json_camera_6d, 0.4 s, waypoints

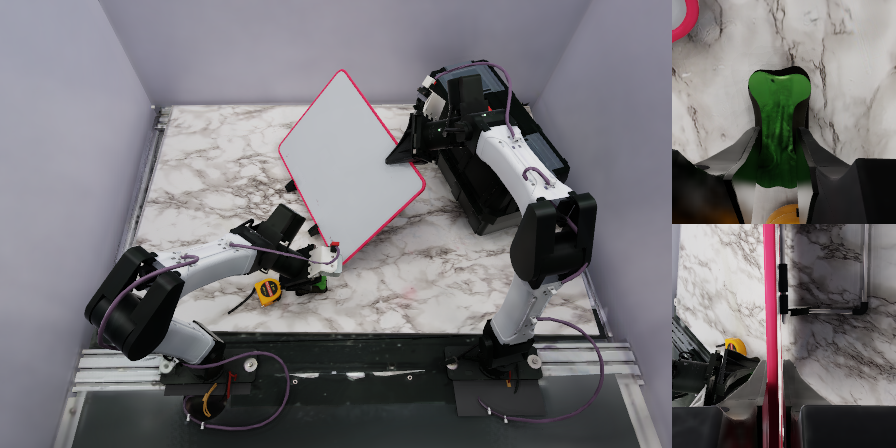R 128 -147 931, -75 0 66, 66 11 74, 5. L -62 133 980, 61 40 68, -2 87 -49, 23. Camera 946, 0 -51 -86
{"right": {"position": [0.128, -0.147, 0.931], "rotation": [0.072, -0.994, 0.082, 0.659, 0.109, 0.744], "gripper": 0.005}, "left": {"position": [-0.062, 0.133, 0.980], "rotation": [0.790, -0.287, -0.542, -0.024, 0.869, -0.495], "gripper": 0.023}}

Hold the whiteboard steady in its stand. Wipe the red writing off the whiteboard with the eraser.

{"right": {"position": [0.128, -0.147, 0.931], "rotation": [0.073, -0.994, 0.082, 0.659, 0.109, 0.744], "gripper": 0.000}, "left": {"position": [-0.062, 0.143, 0.983], "rotation": [0.794, -0.265, -0.547, -0.061, 0.860, -0.506], "gripper": 0.016}}
